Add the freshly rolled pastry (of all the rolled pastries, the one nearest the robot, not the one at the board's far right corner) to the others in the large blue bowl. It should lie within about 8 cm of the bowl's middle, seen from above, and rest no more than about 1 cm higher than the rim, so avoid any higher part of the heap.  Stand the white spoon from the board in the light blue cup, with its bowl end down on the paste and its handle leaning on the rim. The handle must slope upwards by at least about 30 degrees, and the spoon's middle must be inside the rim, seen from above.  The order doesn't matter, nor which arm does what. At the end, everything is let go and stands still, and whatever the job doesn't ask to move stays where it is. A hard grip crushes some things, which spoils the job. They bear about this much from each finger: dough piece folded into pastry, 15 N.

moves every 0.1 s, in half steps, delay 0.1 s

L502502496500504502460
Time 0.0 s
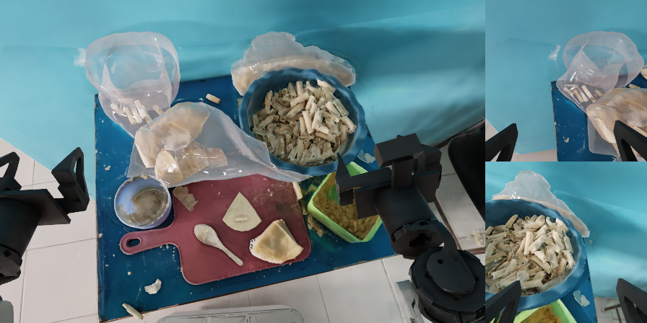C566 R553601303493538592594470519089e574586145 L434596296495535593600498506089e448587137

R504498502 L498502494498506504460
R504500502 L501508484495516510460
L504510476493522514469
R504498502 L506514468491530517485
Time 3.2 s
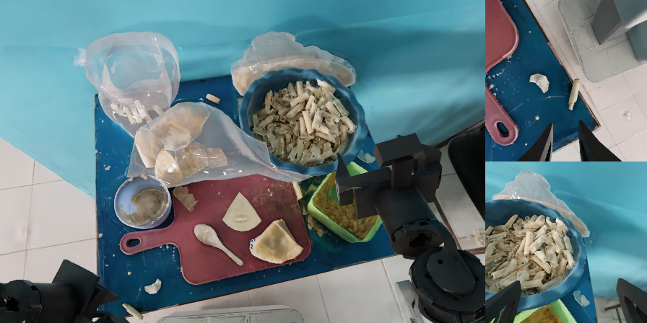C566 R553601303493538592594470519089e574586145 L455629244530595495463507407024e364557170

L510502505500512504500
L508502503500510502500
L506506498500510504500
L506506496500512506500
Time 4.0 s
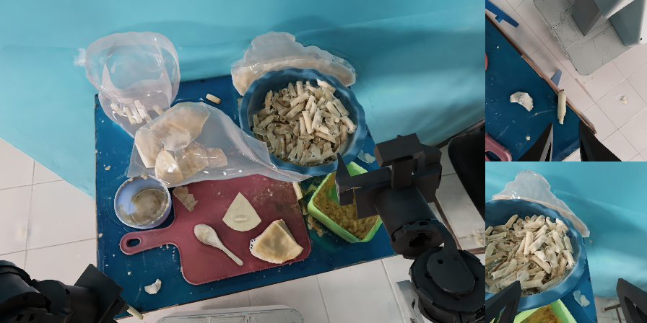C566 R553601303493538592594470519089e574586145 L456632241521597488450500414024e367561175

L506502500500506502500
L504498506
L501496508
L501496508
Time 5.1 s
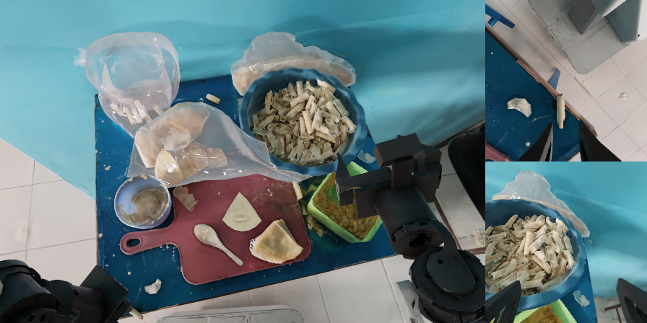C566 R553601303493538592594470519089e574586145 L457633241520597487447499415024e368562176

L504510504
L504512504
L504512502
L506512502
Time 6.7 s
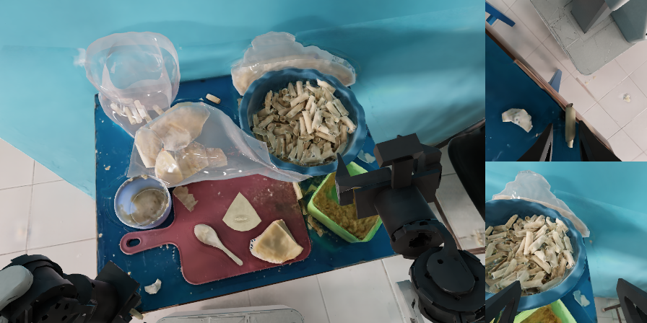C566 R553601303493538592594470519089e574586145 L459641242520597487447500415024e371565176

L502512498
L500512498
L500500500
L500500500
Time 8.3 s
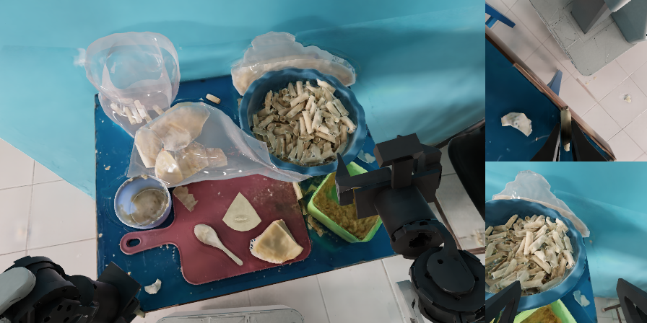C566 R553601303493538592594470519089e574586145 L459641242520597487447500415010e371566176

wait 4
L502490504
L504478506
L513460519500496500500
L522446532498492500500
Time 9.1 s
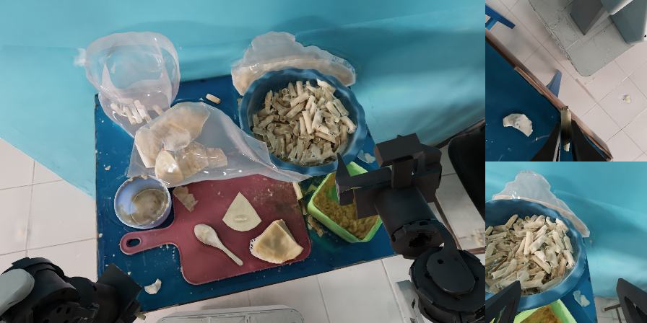C566 R553601303493538592594470519089e574586145 L460638241520597486448498415010e372566177

L538434559502486498500
L555430578504482494500
L565434581502480494500
L567438583500478494500
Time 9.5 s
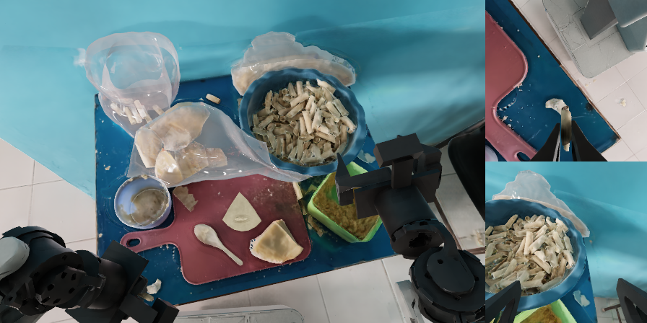C566 R553601303493538592594470519089e574586145 L467626252522597488458498409010e377571185

L566438589502476494500e544526587
L564438590502476496500e540516597
L552444586502478498500e536508593
L549450579502482498500
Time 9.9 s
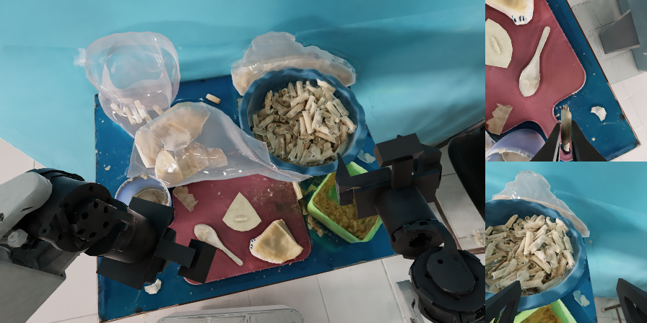C566 R553601303493538592594470519089e574586145 L478616267525596492474499403010e385576198

L548458565502486496500
L546472557500486498500
L548480561500484498500e538502565
L548482557500486498500e534498564
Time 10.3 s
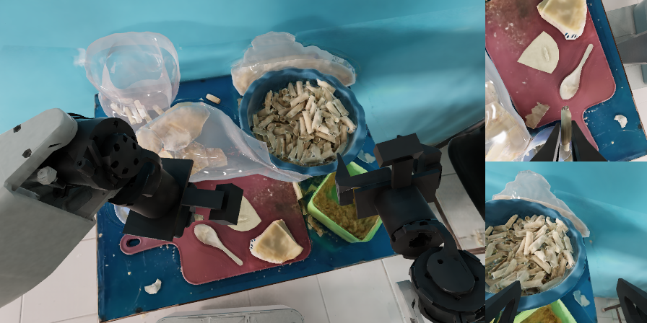C566 R553601303493538592594470519089e574586145 L487611278528596495485499401010e393578210

L546478567502488498500
L545484571502486498500
L548490567500486498500
L550490563500488496500
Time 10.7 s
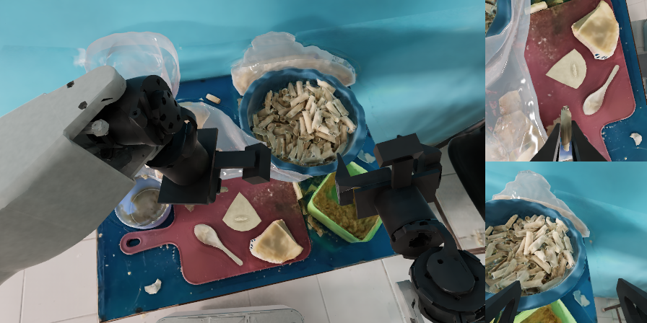C566 R553601303493538592594470519089e574586145 L495609290529596498495499400010e401578220

L550490563500488498500
L550492563500486498500
L550490565502486498500
L552490566502486498500
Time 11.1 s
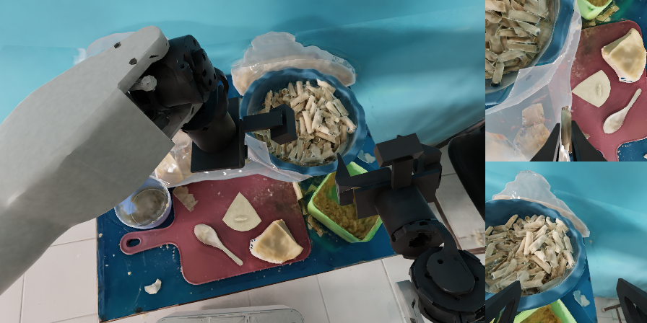C566 R553601303493538592594470519089e574586145 L505608303530595501506499400010e413579228

L550490563500488498500
L550494563500488496500
L550502563500486498500
L543506551500488498500
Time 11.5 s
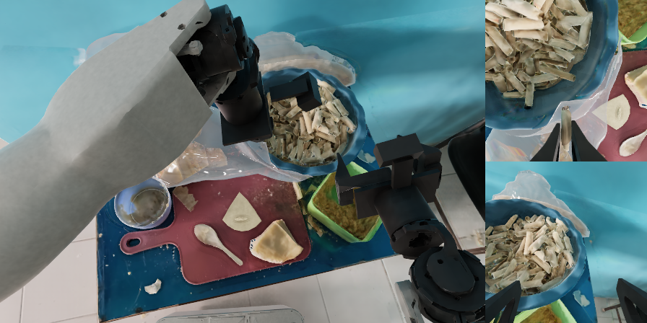C566 R553601303493538592594470519089e574586145 L513609313531595503514499401010e423580233

L537524543500492498500
L532538538500494498500
L524542530500494500500
L519536515e551516483
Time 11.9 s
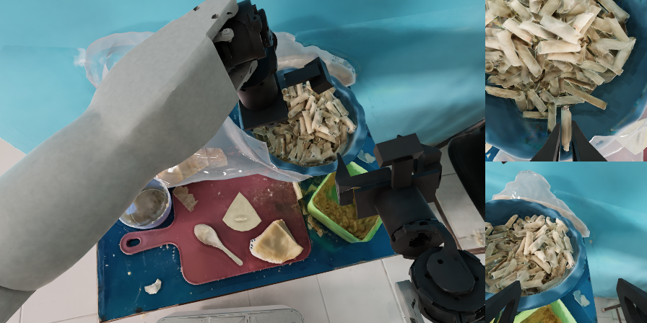C566 R553601303493538592594470519089e574586145 L518615321530595506519500402010e433581235

L514536507e550520477
L516536499
L514532497
L510522501498500498500
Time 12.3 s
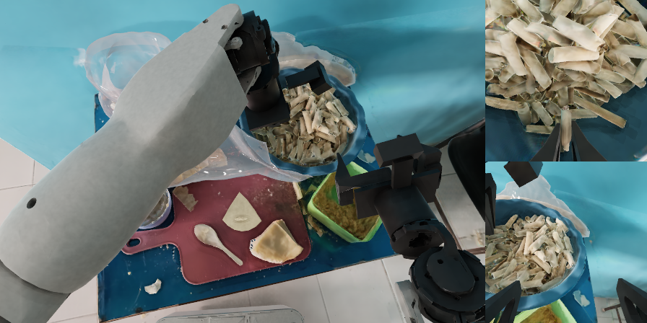C566 R553601303493538592594470519089e574586145 L519620323531595507520500402010e440583232

L506516504e531510484
L508514501e537510482
L510518499
L512516497
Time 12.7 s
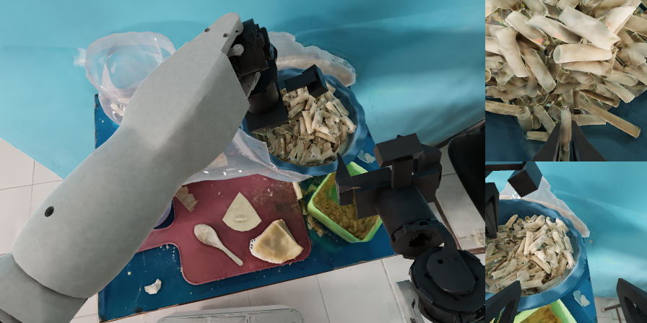C566 R553601303493538592594470519089e574586145 L519623324532594507521500402010e444585230

L506516498
L504508500e521504491
L504504498e519504491
L508502495
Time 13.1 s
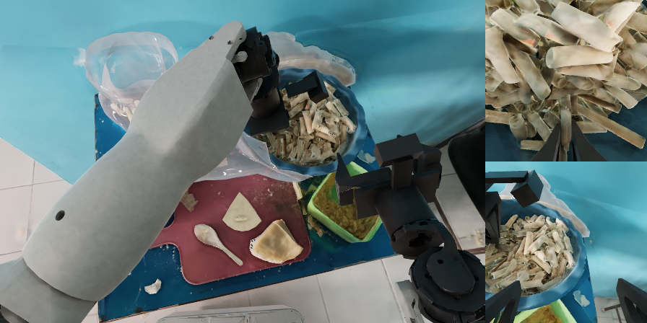C566 R553601303493538592594470519089e574586145 L520625324531595507520501402010e446585229

L506500498
hold
hold
hold
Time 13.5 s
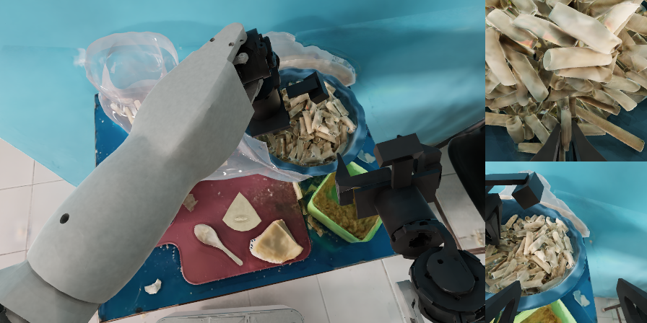C566 R553601303493538592594470519089e574586145 L520625324532595506520500402010e447586228

hold
hold
hold
hold
L500500500500498500512
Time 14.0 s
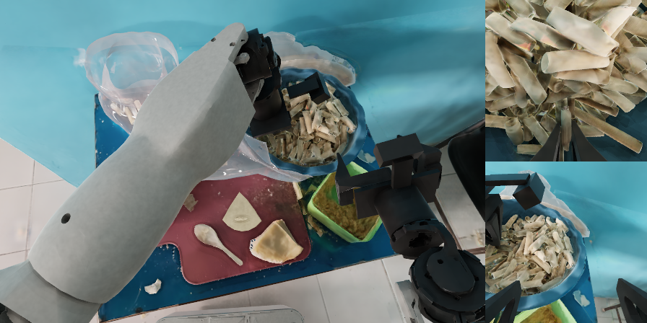C566 R553601303493538592594470519089e574586145 L521625324532595506520500402010e447586228

L500500500500498500512
L500500500500500500508
hold
hold
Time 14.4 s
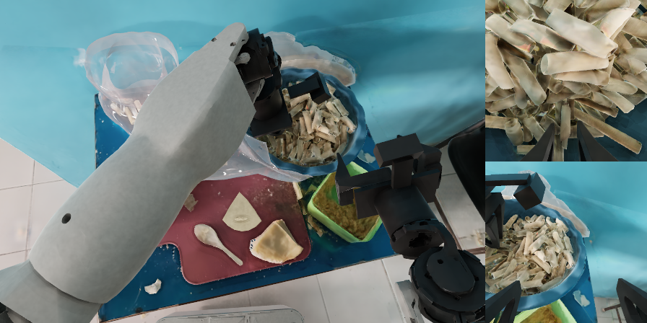C566 R553601303493538592594470519089e574586145 L521625324532595506520500402021e447586228

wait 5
L498488498
L498476496500502502500
L495450490502506502500
L489430487502508504500
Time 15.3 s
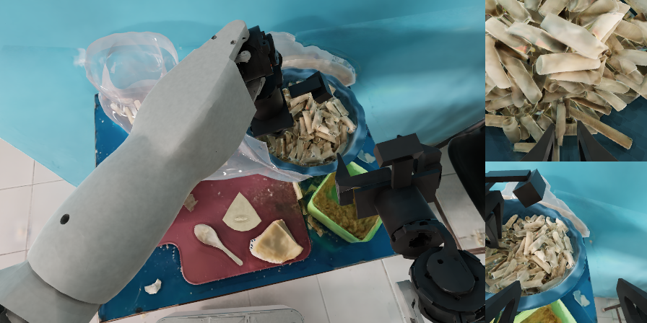C566 R553601303493538592594470519089e574586145 L521622321532595504519498402021e445585229

L482424475504516506500e461492511
L474428464505520508500e453492509
L472456444505524508500
L468484434503528510500
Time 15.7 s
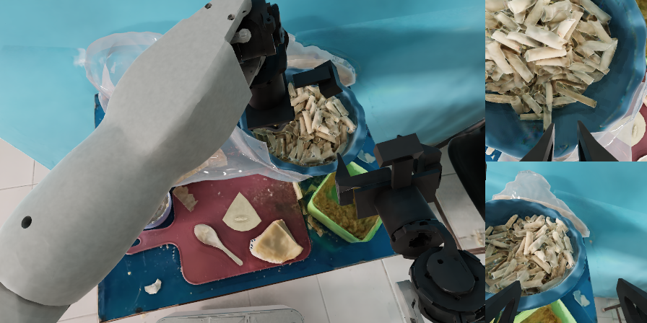C566 R553601303493538592594470519089e574586145 L518608314528596502506501400021e438584231

L467498448503522508500
L470504444501522508500
L470506434501524510500e428490491
L472504432501524510500e426484499
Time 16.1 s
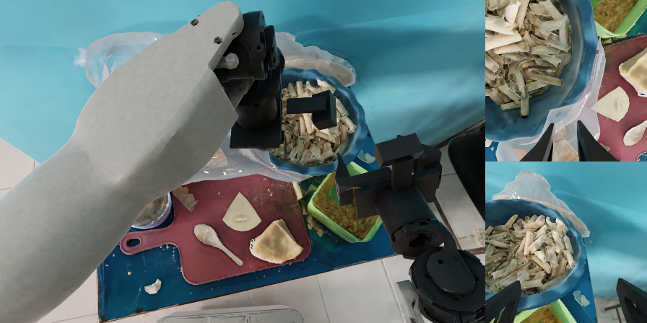C566 R553601303493538592594470519089e574586145 L513608302522598500488502401021e427583229

L464506439503524510500
L459500447505524508500
L467502450503522508500
L472522444501522508500e436476502
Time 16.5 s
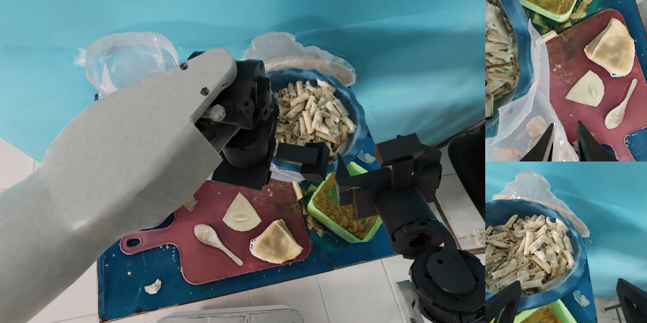C566 R553601303493538592594470519089e574586145 L507609291516599499472503404021e415581227

L474534438501524508500e432472503
L467532448501522510500
L466532468505518508500
L476542464506520506500
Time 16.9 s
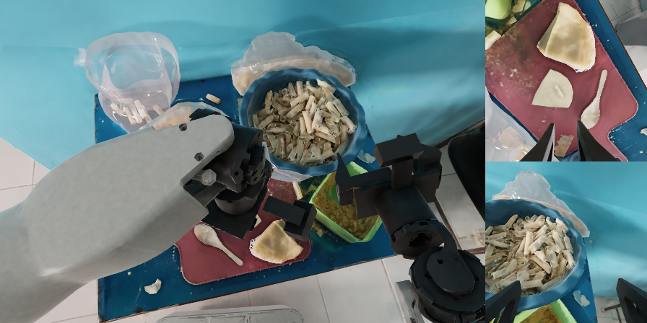C566 R553601303493538592594470519089e574586145 L501617280509600499456503410021e405578225

L481550453502520506500e458480499
L487538459498512506500e465476512
L480526477500508506500
L482510505506506502500
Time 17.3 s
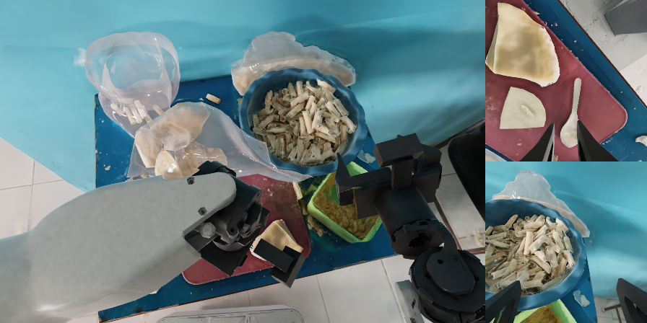C566 R553601303493538592594470519089e574586145 L500625270505600496448499415021e400576224

L489518489504510502500
L491518481500508502500e481482513
L495516482500506502500e481478519
L491508491500504502500
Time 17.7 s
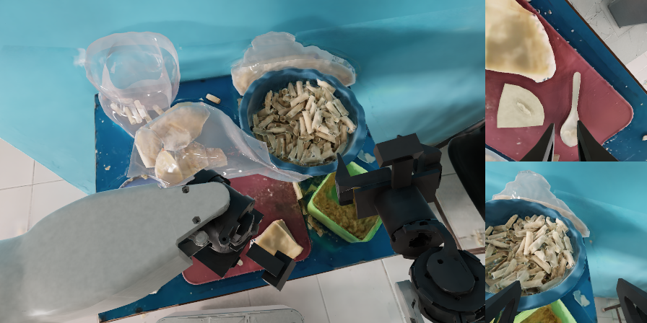C566 R553601303493538592594470519089e574586145 L499630265503600495442498418021e398575224

L493500510506502500500
L494506500504504502500
L497510492500506502500e491486513
L497510490e489484515
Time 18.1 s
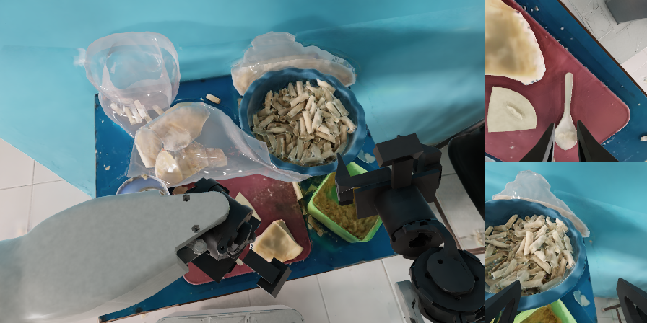C566 R553601303493538592594470519089e574586145 L498631266503600498441500419021e396573226

L494502498
L496498506
L500498506
L500498504
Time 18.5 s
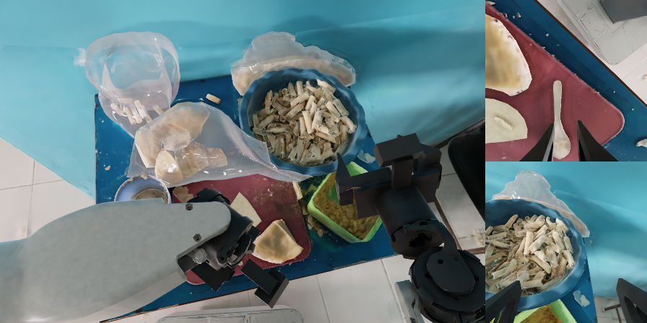C566 R553601303493538592594470519089e574586145 L497632264502600497440498420021e395571227

L502498504
L502496504
L500498504
hold
hold
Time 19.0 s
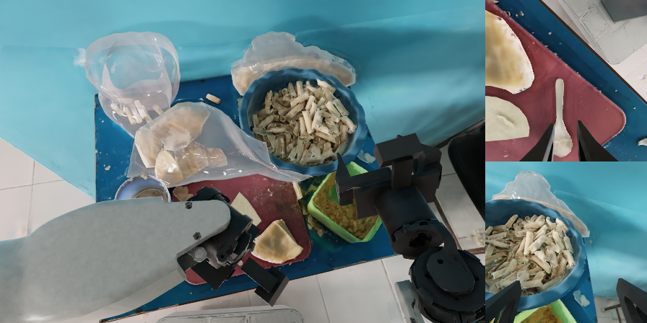C566 R553601303493538592594470519089e574586145 L497632265502600497440499420021e395571227

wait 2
L500506502500502500500
L502510502
L502508502
L502512502
L502514500500504500500e501492514
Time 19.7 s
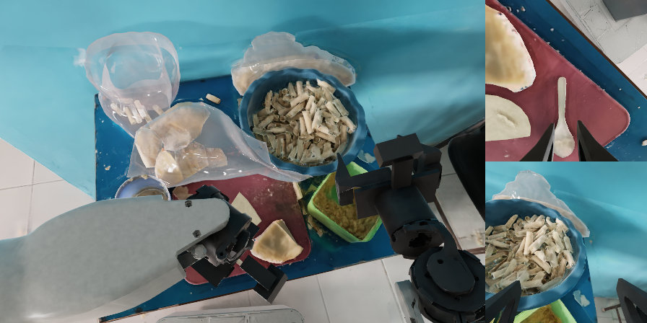C566 R553601303493538592594470519089e574586145 L497633266502600498440500420021e395571228

L502512500e499490516
L500510504
L500514504
L500512502
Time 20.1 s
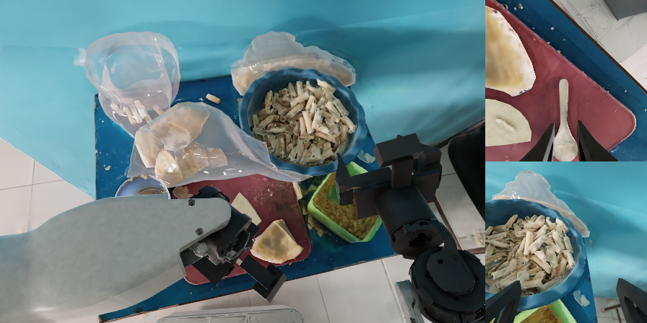C566 R553601303493538592594470519089e574586145 L497635267502600498439500421021e395570229

L504512498
L504514496e503496508
L502512496e501494510
L498512498
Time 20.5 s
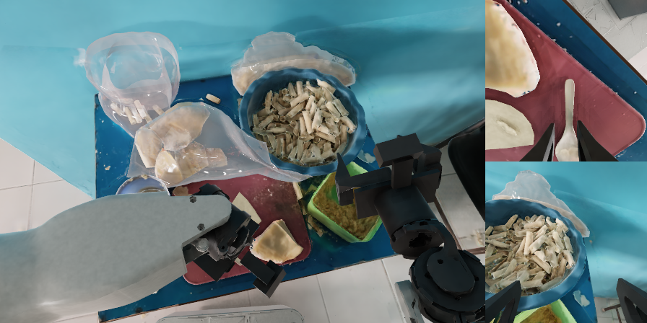C566 R553601303493538592594470519089e574586145 L497637267503600498438500421021e395570230

L500512500
L500512500
L502510496
L502512496
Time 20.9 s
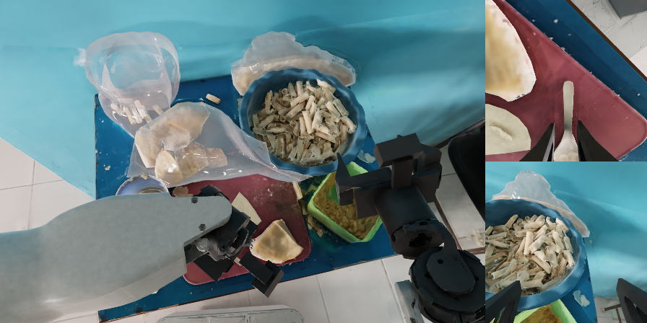C566 R553601303493538592594470519089e574586145 L497638268502600498439500421021e395570230

L502512496
L502514496
L502514494
L503514492
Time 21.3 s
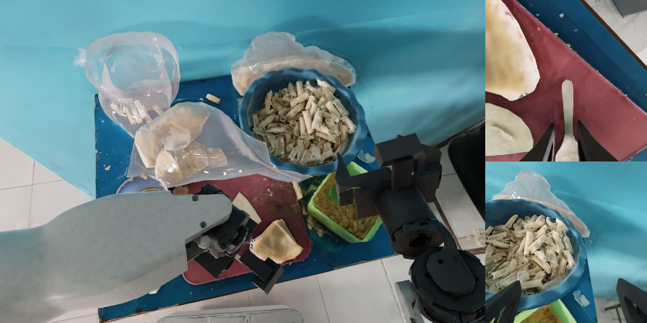C566 R553601303493538592594470519089e574586145 L497640269502600499439501421021e396570230

L503514492
L502516494
L503518492
L500500500
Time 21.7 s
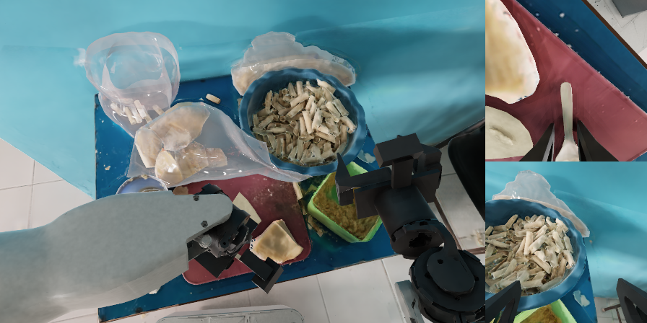C566 R553601303493538592594470519089e574586145 L497640269502600499439500421021e396570230

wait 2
L502502498
L502500498
L502496498
L500496498500500500495
L500498498500500500495
L500500498500500500492
L500500498500500500493
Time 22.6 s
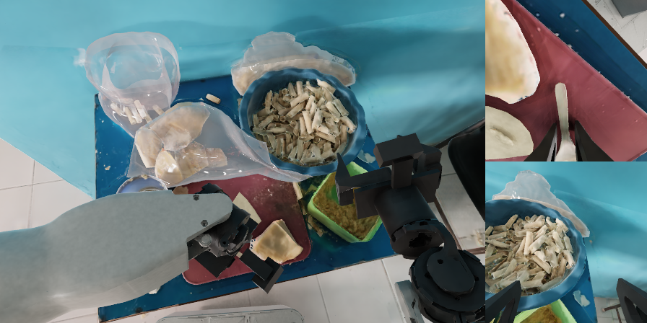C566 R553601303493538592594470519089e574586145 L497640269502600499439500421013e396570230

L500500498500500500494
L500498498500500500495
L500498498500500500495
L500500498500500500495
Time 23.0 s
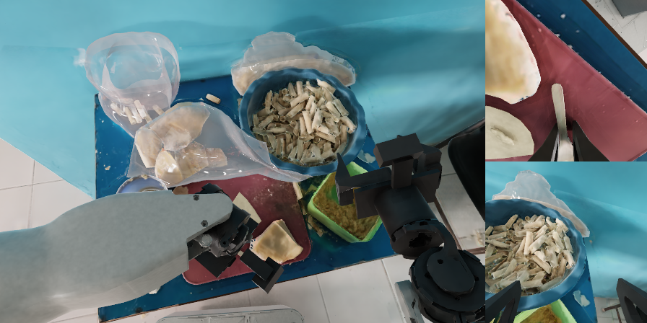C566 R553601303493538592594470519089e574586145 L497640269503600499439501421012e396570230

L500500500500500500506
hold
hold
hold
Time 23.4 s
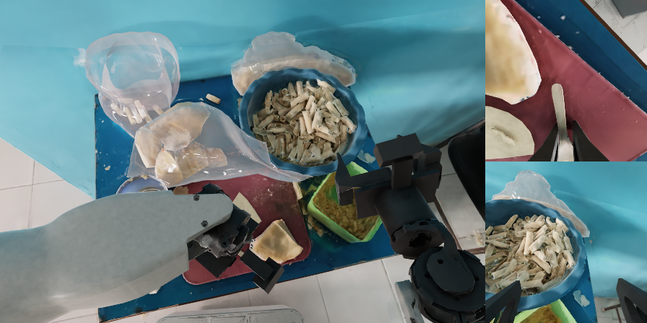C566 R553601303493538592594470519089e574586145 L497640269503600499439501421012e396570230

L498490494
L495480488
L489464485498494498500
L481454487498490494500
L477448490497482488500
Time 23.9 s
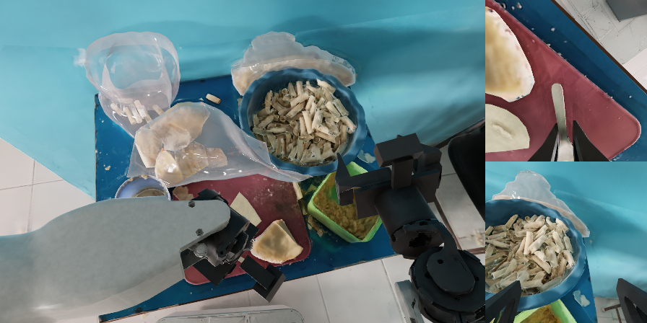C566 R553601303493538592594470519089e574586145 L496634265505600498440501420012e392569228

L474444502495476482500
L472454504493472480500
L472462504493470480500
L474462506493470478500
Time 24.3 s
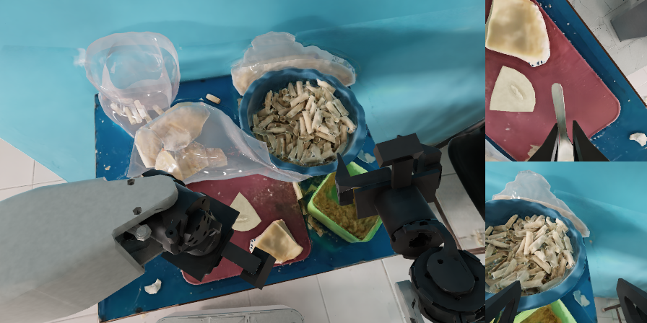C566 R553601303493538592594470519089e574586145 L492621269522597498460507409012e384567220

L476462504491470477500e472510432
L473464508491470477500e479512430
L477470509491468477500
L479480515489470477500
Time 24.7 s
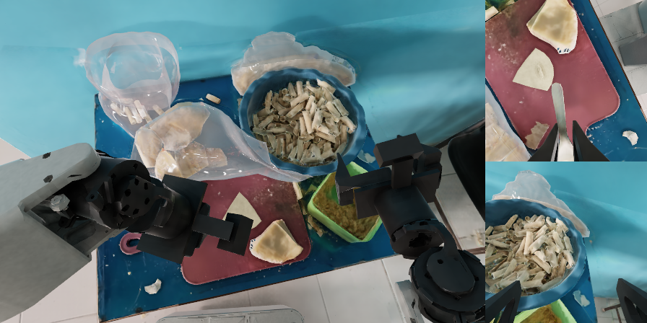C566 R553601303493538592594470519089e574586145 L488613273537593500479508403012e381568211

L476486526491470477500
L475490542494468476500
L473500544491468477500
L471508542491472479500
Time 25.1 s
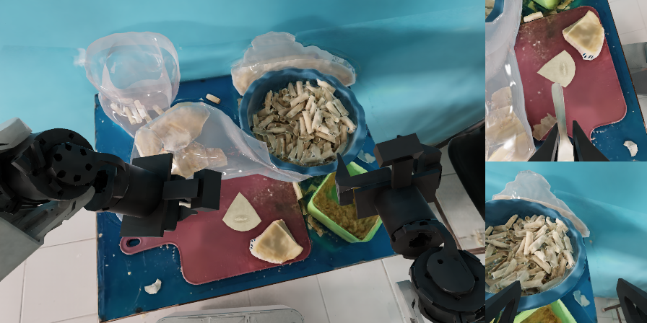C566 R553601303493538592594470519089e574586145 L483609282551586506502506400012e380571202

L474508536493476482500e519524459
L482506525495482486500e520522467
L485510511495488490500
L483510509497490492500
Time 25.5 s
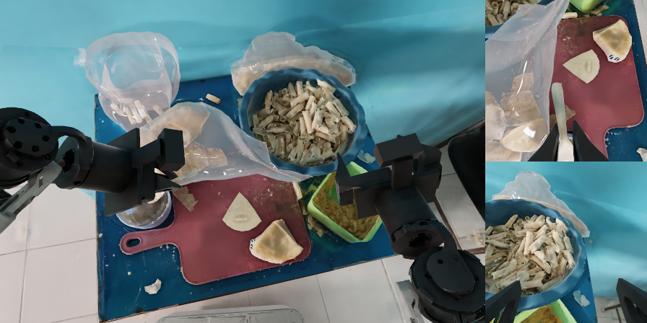C566 R553601303493538592594470519089e574586145 L478608289558580512517503401012e382573196

L481510509496490494500
L481508511498492494500
L487504507498496496500
L488506505498496496500
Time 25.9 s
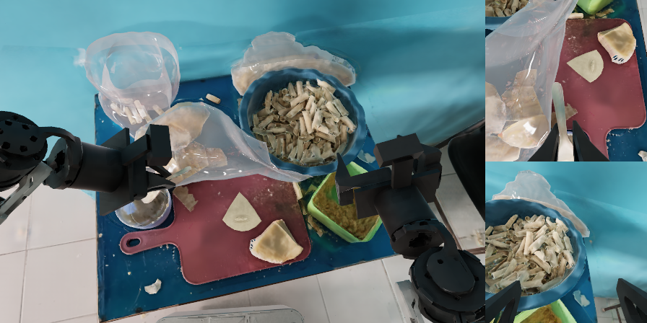C566 R553601303493538592594470519089e574586145 L475610291561578513521500402012e382574193

L488506503
L484508503498496498500
L486508501
L490506501
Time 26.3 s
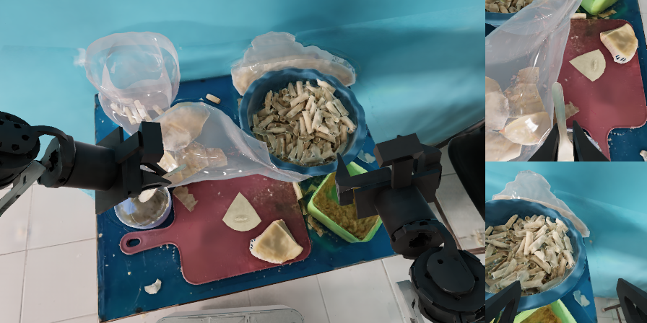C566 R553601303493538592594470519089e574586145 L474610291562577514523499403012e382574192

L496504502
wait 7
L496508498502498494500
L494516496503498490500
L489536489501500482500
